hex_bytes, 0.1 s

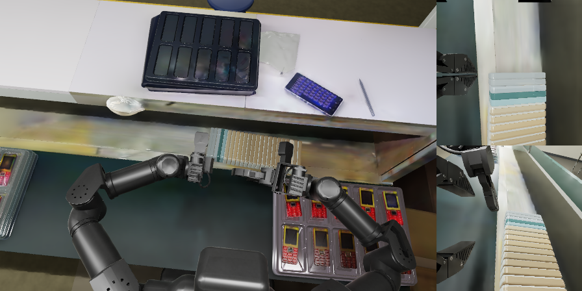R 102 1105 373, -68 67 30, 71 71 3, 84. L -30 1178 436, 4 94 33, 99 1 -15, 3. Camera 1245, 2 91 41, 100 -2 0

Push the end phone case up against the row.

8008008008008008003528177FA780814814801989
